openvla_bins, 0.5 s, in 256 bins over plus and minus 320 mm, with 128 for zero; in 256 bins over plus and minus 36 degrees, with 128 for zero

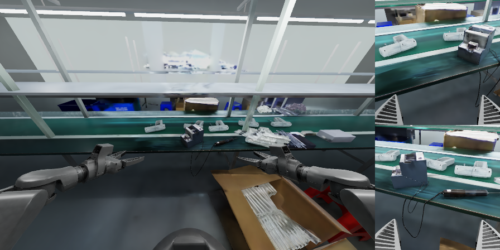R 349 181 615, -31 2 95, 94 -17 31, 119. L -314 177 608, 29 2 96, 94 19 -28, 119. Base. Camera 665, 1 -86 -51

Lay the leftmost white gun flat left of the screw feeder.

128 128 128 128 128 128 253 128 128 128 128 128 128 253 138 130 128
